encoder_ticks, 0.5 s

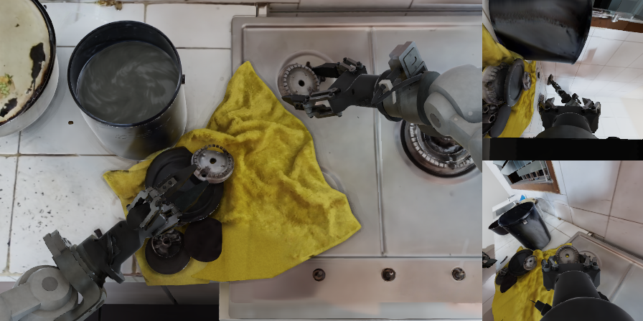R joints 29 38 -90 81 91 -15 -27, 609 -112 92, 34 69 -64, 76 -60 -24, 74. L joints 27 -27 54 -108 -142 -4 38, 428 42 175, 64 -76 12, -2 14 99, 89. Camera 125 -22 1222, 30 0 -95, 1 -100 0
2379,2486,1029,2964,3082,1880,1746,74,2356,1740,2661,820,437,2008,2478,89

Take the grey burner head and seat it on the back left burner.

2412,2597,1004,2903,3074,1737,1867,34,2356,1741,2661,820,438,2008,2478,89
